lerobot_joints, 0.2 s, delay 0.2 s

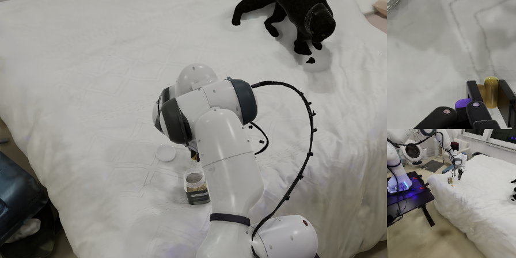R joints -3 54 -13 -93 17 146 36, 661 -174 47, 3 -2 -100, 88 47 2, 19. Camera -607 420 1454, 67 -31 -68, -42 -91 0
{"j1.pos": -3.1, "j2.pos": 53.7, "j3.pos": -12.8, "j4.pos": -92.7, "j5.pos": 16.9, "j6.pos": 146.0, "j7.pos": 36.5, "grip.pos": 21}

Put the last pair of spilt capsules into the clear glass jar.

{"j1.pos": 5.0, "j2.pos": 36.5, "j3.pos": -18.5, "j4.pos": -108.3, "j5.pos": 7.7, "j6.pos": 143.4, "j7.pos": 34.6, "grip.pos": 0}
